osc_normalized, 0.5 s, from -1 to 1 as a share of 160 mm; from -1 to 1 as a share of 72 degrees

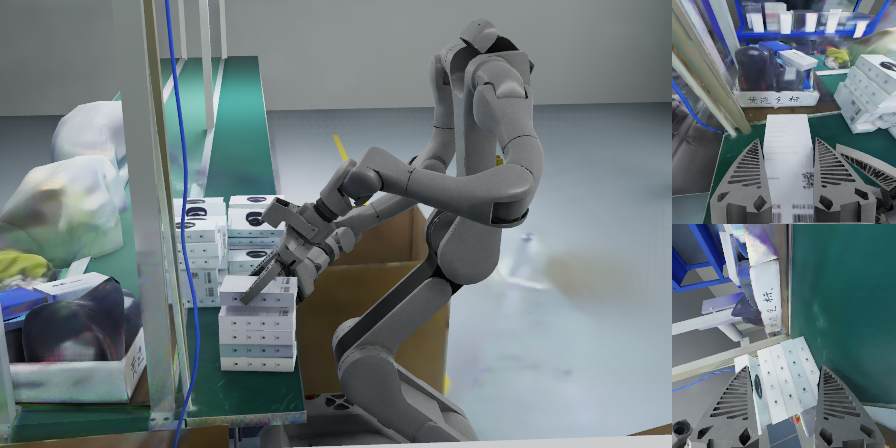R 530 176 84, 58 80 -16, -31 4 -95, 119. L 563 283 182, 66 -12 -74, -14 -99 3, 93. Camera 540 1843 896, -10 -93 -34, -99 11 0

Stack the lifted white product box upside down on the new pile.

[0.012, 0.022, -0.016, 0.000, 0.000, 0.000, -1.00, 0.002, 0.021, -0.038, 0.017, 0.002, -0.003, 0.12]
